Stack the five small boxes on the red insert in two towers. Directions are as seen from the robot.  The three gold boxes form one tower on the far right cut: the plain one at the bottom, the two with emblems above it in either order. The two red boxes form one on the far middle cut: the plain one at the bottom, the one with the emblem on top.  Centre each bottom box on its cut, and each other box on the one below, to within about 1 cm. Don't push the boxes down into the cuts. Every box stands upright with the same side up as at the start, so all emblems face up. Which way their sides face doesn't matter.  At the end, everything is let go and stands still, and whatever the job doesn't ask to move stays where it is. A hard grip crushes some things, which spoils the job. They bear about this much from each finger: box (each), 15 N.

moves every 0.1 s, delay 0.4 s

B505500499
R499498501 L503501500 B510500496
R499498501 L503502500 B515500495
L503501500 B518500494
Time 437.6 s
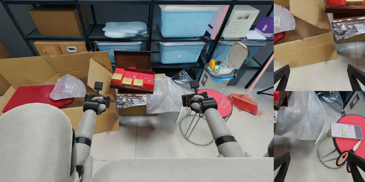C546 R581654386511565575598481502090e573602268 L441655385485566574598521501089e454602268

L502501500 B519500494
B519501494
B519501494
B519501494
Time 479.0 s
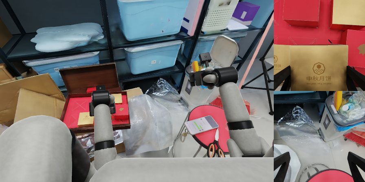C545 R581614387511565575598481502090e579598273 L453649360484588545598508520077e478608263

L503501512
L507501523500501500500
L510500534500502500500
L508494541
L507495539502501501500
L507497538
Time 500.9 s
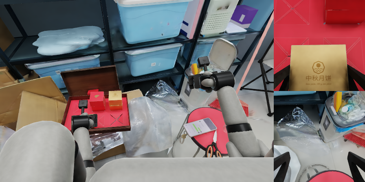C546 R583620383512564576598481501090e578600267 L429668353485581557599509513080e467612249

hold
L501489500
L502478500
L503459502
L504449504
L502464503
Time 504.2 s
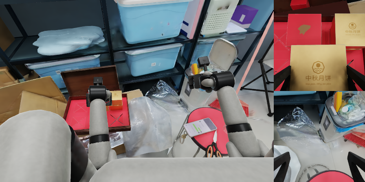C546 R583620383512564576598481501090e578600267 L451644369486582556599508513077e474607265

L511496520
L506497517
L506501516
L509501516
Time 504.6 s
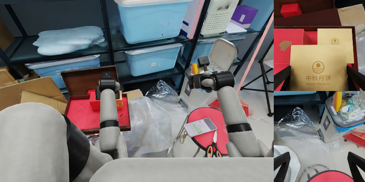C546 R583620383512564576598481501090e578600267 L460644381487582555599508512077e479602275

L507497515
L504496512
L504498509
L503501507
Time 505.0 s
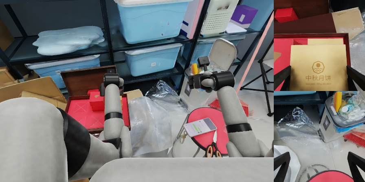C546 R583620383512564576598481501090e578600267 L465645387488582555599508511077e482598281

L502503506
L501505506
L501504506
L500500504
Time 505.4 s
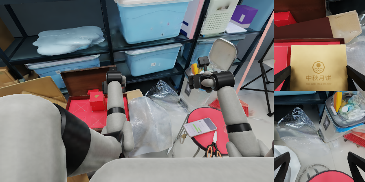C546 R583620383512564576598481501090e578600267 L466645390487582556599508511077e483595284

L500498503
L500498502
L500498502
L499498502
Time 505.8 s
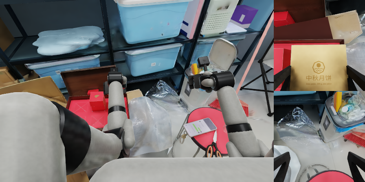C546 R583620383512564576598481501090e578600267 L467647392487582556599508511077e483594286

L499498502
hold
hold
hold
hold
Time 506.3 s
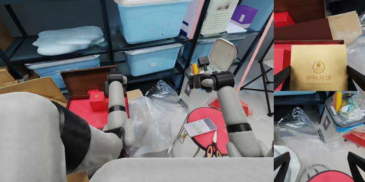C546 R583620383512564576598481501090e578600267 L467647392487582556599508511077e484594286

L500499500500500500513
L500499500500500500513
L500499500500500500509
hold
hold
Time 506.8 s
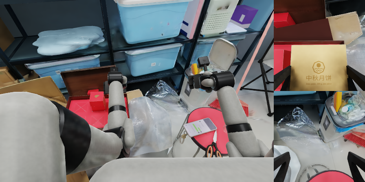C546 R583620383512564576598481501090e578600267 L467647392487582556599508512079e484594286

hold
L500497500
L501494500
L501490500
L501485501
L502480500
L504476499
L505475488
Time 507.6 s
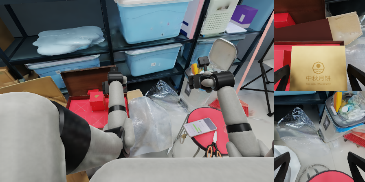C546 R583620383512564576598481501090e578600267 L467646392487582556599508512089e484594286

L505479477
L506487470
L503500465
L503501470
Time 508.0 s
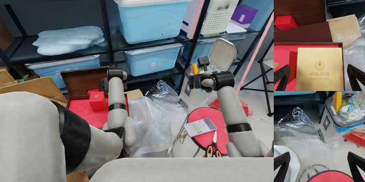C546 R583620383512564576598481501090e578600267 L467638392486581557599508513089e484594285

L503497478
L503497483
L503498485
L503499486
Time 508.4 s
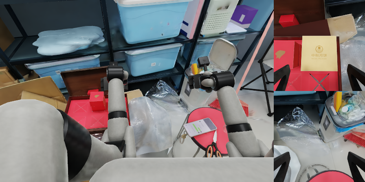C546 R583620383512564576598481501090e578600267 L469632383486581558599508512089e484600279

L503498488
L502498489
L502499489499499500500
L502499489
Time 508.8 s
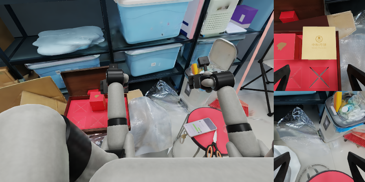C546 R583620383512564576598481501090e578600267 L470631378486581558599508512089e484602274

L503499491
L503498495
L502498497
L502499497
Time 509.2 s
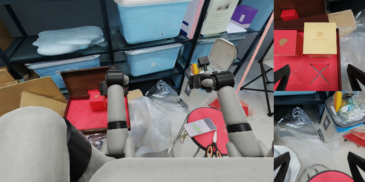C546 R583620383512564576598481501090e578600267 L470630374486581557599508513089e484604272

L502499497
L502499497
L501499498
hold
hold
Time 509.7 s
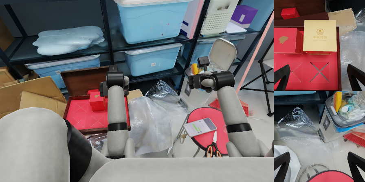C546 R583620383512564576598481501090e578600267 L470630373486581557599508513089e484604271

hold
hold
hold
hold
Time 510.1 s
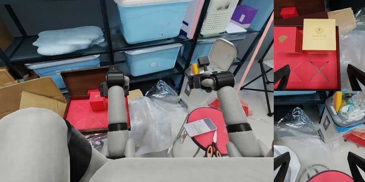C546 R583620383512564576598481501090e578600267 L470630373486581557599508513089e484604271

hold
hold
hold
hold
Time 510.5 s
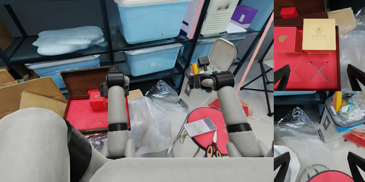C546 R583620383512564576598481501090e578600267 L470630373486581557599508513089e484604271

hold
hold
hold
hold
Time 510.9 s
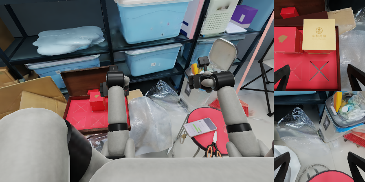C546 R583620383512564576598481501090e578600267 L470630373486581557599508513089e484604271

done
